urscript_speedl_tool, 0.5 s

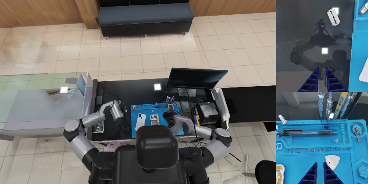R 256 1162 374, -3 79 61, 100 0 5, 12. L -162 1113 322, -1 98 17, 100 0 6, 14. Camera 1225, -1 89 45, 100 1 0

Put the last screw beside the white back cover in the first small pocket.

halt
